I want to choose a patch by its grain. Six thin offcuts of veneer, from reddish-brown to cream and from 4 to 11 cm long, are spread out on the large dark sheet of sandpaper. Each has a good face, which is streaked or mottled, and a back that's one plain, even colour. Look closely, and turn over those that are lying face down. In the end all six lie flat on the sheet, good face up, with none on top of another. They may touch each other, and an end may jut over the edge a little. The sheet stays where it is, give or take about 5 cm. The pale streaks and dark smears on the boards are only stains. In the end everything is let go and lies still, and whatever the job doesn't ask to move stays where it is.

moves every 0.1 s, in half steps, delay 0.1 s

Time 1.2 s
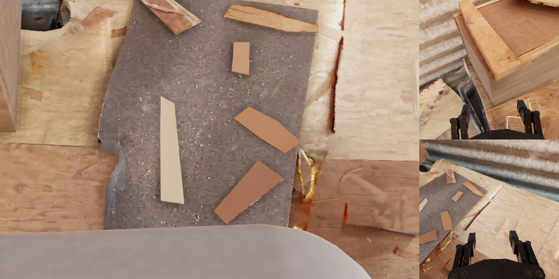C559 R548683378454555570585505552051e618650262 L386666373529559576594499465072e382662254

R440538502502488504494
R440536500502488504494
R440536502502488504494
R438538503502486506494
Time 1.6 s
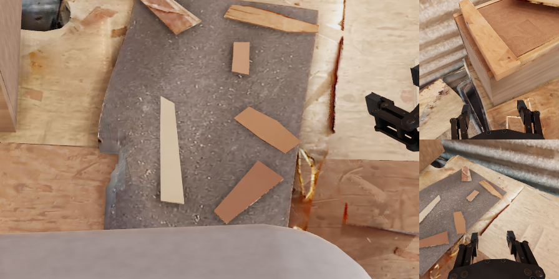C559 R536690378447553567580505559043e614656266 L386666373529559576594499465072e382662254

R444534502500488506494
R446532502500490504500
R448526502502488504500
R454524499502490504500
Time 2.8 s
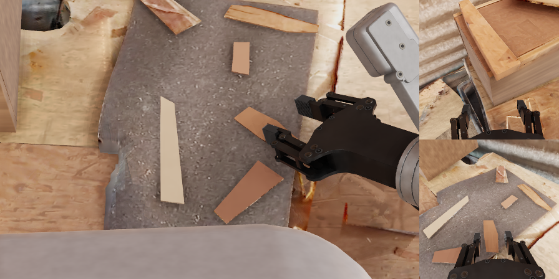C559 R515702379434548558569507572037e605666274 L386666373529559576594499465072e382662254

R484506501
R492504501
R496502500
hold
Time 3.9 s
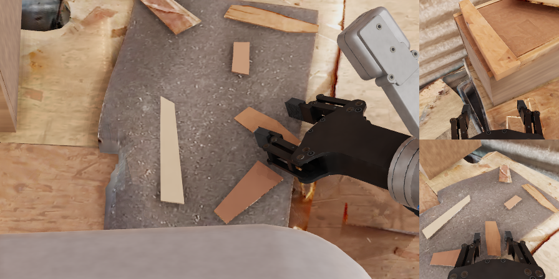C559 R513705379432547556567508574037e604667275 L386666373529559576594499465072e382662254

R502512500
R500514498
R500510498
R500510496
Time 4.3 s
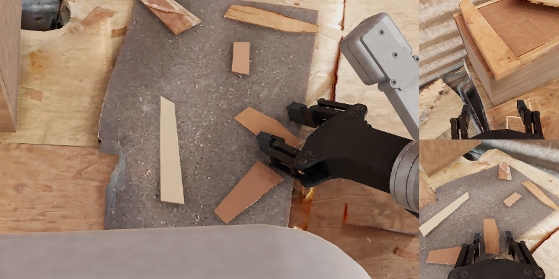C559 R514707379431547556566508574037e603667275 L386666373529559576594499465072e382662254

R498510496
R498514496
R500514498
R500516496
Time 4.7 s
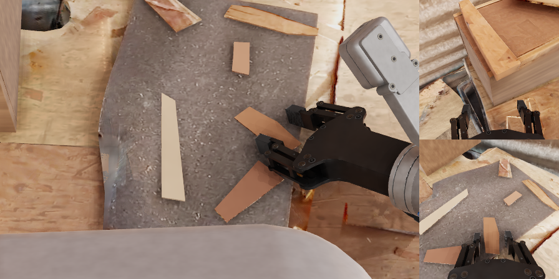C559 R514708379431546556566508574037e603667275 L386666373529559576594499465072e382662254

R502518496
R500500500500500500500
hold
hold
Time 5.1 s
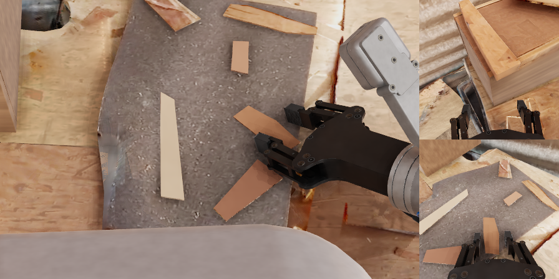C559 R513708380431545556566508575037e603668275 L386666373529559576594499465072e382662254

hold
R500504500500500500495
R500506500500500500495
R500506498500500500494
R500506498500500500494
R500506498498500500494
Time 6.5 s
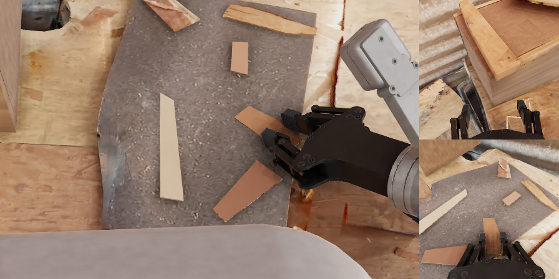C559 R513708380431545557566508574022e603668275 L386666373529559576594499465072e382662254

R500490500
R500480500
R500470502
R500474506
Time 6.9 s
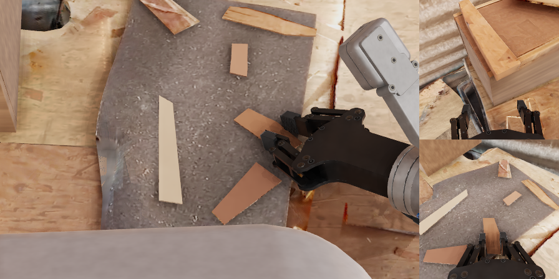C559 R513707379431546556566509574022e603668275 L386666373529559576594499465072e382662254

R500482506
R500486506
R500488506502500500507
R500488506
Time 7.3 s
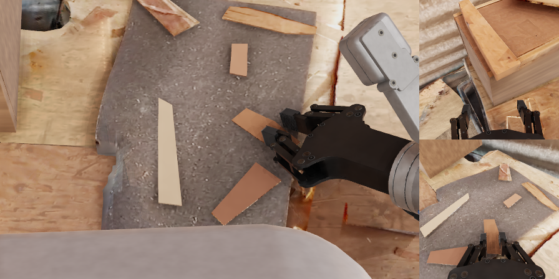C559 R513706379431546556566509574019e603667275 L386666373529559576594499465072e382662254

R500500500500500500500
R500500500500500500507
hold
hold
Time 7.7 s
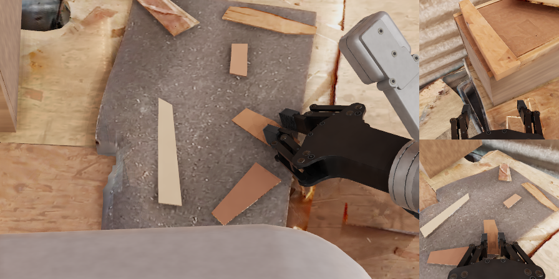C559 R513706379431546556566509575016e603667275 L386666373529559576594499465072e382662254

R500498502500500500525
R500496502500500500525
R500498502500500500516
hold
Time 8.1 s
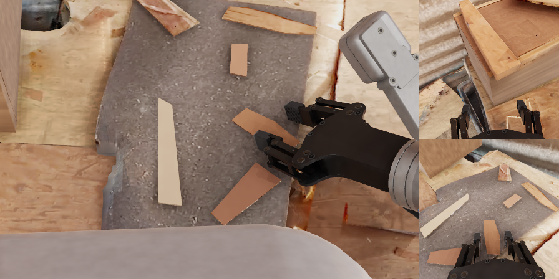C559 R513706379431546556566509574038e603667275 L386666373529559576594499465072e382662254

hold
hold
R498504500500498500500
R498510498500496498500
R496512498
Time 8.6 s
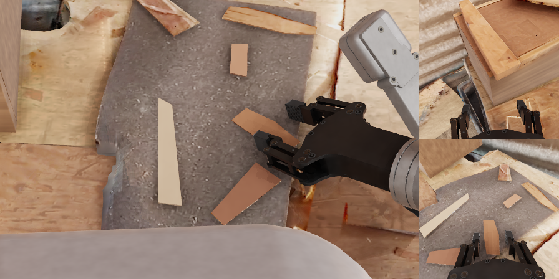C559 R513706379431547555566508575039e603667275 L386666373529559576594499465072e382662254

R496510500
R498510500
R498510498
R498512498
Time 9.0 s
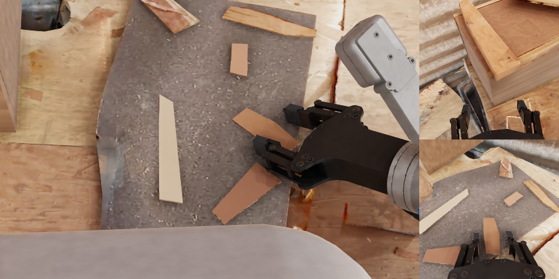C559 R513708379431547555565508576039e603667276 L386666373529559576594499465072e382662254

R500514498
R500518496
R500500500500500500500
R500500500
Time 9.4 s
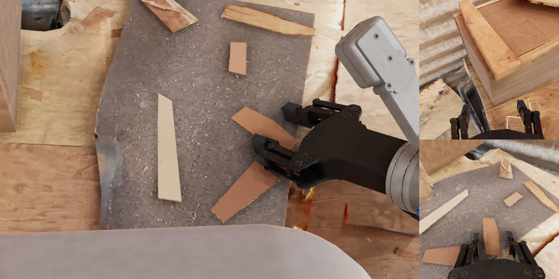C559 R513708380430546555565507576039e603668276 L386666373529559576594499465072e382662254

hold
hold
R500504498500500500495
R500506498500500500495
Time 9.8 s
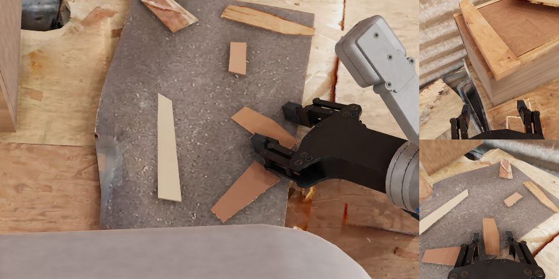C559 R513708380430546555565508576039e603668276 L386666373529559576594499465072e382662254

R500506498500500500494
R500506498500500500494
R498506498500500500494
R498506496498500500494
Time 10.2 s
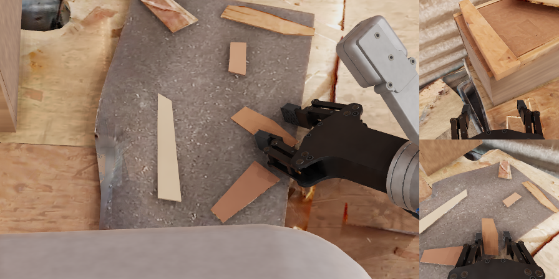C559 R513708380430545556565507576031e602668276 L386666373529559576594499465072e382662254

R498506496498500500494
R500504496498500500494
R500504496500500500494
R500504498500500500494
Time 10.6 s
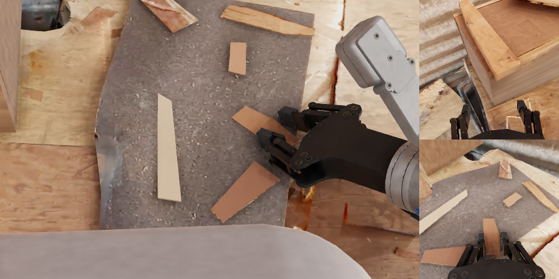C559 R513708380430545556565507576024e602668276 L386666373529559576594499465072e382662254

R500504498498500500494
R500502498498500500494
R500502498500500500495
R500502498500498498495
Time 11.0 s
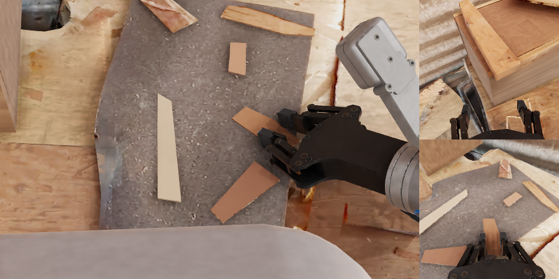C559 R513708380430545556565508575022e602668276 L386666373529559576594499465072e382662254

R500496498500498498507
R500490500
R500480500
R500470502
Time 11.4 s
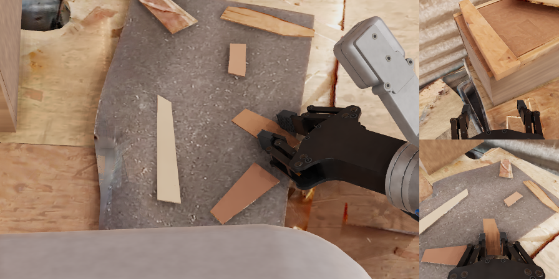C559 R513708379430547554565508576022e603668276 L386666373529559576594499465072e382662254

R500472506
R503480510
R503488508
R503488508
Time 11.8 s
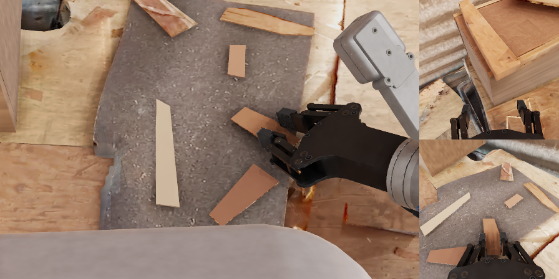C559 R513706379430547554564508576022e603667276 L386666373529559576594499465072e382662254

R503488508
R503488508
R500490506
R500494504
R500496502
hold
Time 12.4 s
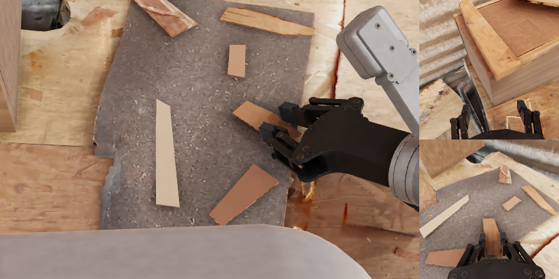C559 R513705380430546555565507576022e603667276 L386666373529559576594499465072e382662254

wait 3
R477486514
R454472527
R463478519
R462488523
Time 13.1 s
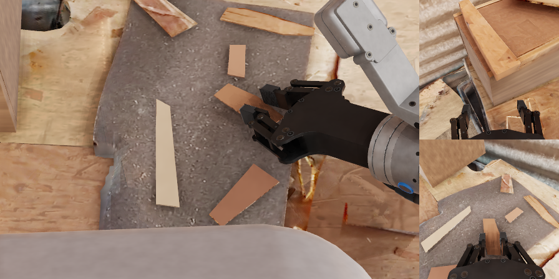C559 R508701383430546555565507576022e600669280 L386666373529559576594499465072e382662254

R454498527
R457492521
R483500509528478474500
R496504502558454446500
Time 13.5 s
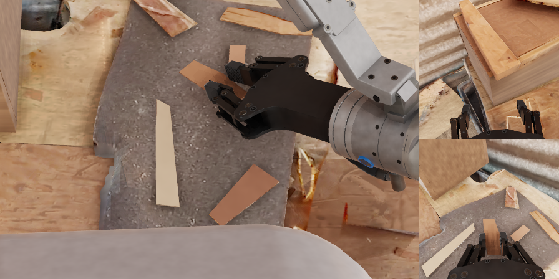C559 R500699387430546555562501578022e595669286 L386666373529559576594499465072e382662254

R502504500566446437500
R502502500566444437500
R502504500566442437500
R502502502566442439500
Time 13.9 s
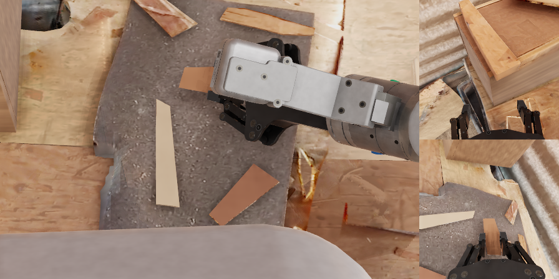C559 R500700387431551551515441580022e600659294 L386666373529559576594499465072e382662254

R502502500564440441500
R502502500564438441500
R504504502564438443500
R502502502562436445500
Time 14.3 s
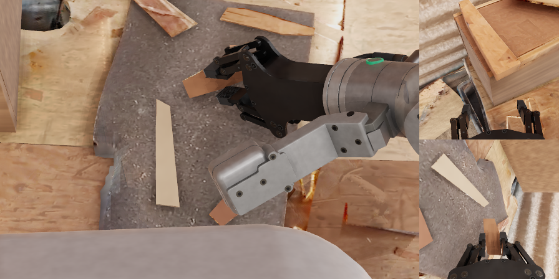C559 R500700387432557546454418535022e602650301 L386666373529559576594499465072e382662254

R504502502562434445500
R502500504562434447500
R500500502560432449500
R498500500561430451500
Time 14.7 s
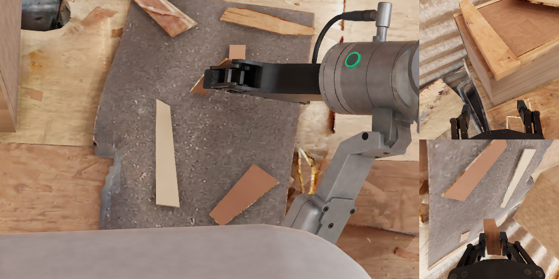C559 R501700387435563542424444467022e601642306 L386666373529559576594499465072e382662254

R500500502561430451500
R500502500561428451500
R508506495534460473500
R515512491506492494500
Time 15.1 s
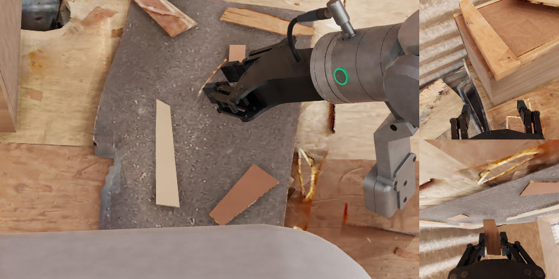C559 R501701387437568538443493418022e601635310 L386666373529559576594499465072e382662254

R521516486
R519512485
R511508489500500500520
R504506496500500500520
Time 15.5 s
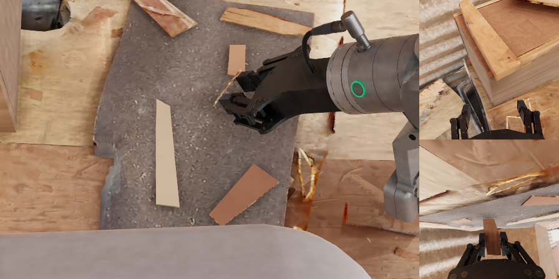C559 R504702385438569538444495417025e603634308 L386666373529559576594499465072e382662254

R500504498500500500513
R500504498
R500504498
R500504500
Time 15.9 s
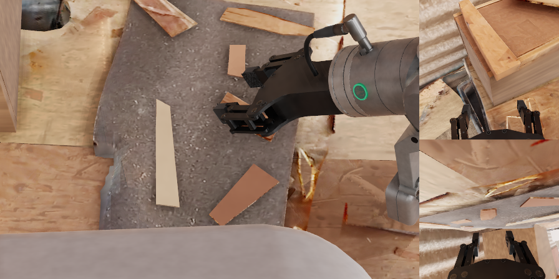C559 R504702384438569537444495417040e603634308 L386666373529559576594499465072e382662254

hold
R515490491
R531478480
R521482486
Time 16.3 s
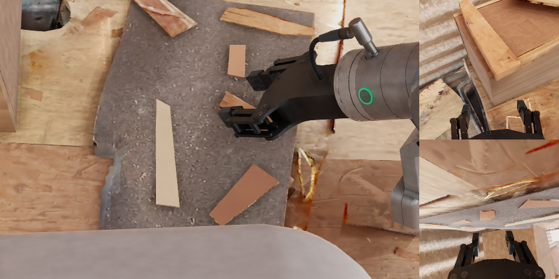C559 R507702383438569537444495417040e604634307 L386666373529559576594499465072e382662254

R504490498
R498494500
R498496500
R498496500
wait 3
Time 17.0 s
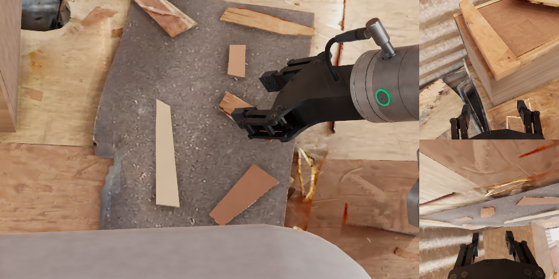C559 R508700382438569538444495417040e606633305 L386666373529559576594499465072e382662254

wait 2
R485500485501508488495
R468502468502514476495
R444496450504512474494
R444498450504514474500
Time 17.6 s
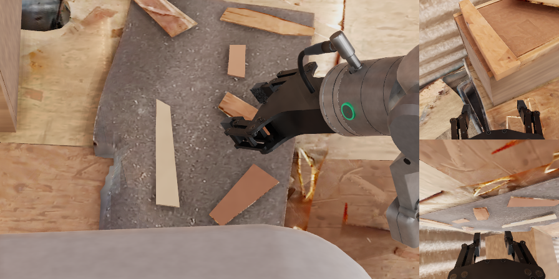C559 R505700378450575543437503422036e604634307 L386666373529559576594499465072e382662254

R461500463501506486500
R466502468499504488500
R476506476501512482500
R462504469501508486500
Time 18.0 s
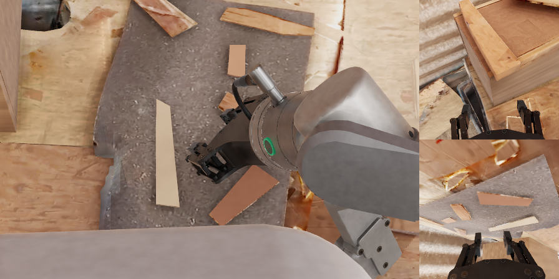C559 R499700372465581548432513428034e596637313 L386666373529559576594499465072e382662254

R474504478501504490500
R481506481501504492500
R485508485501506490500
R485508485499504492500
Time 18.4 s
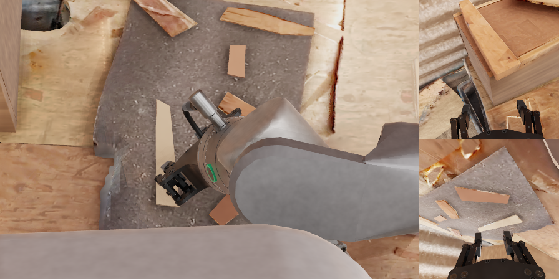C559 R494701367474583550430520431034e588640317 L386666373529559576594499465072e382662254

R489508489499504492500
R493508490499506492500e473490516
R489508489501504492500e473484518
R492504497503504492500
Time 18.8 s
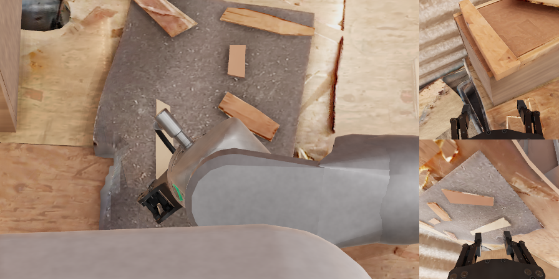C559 R491702364480584550429523434034e582641320 L386666373529559576594499465072e382662254

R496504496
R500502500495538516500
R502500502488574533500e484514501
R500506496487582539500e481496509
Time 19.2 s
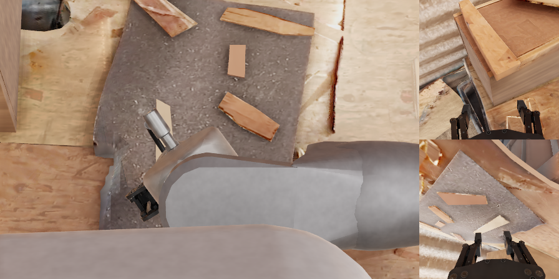C559 R491702364486584552415517449034e578641322 L386666373529559576594499465072e382662254

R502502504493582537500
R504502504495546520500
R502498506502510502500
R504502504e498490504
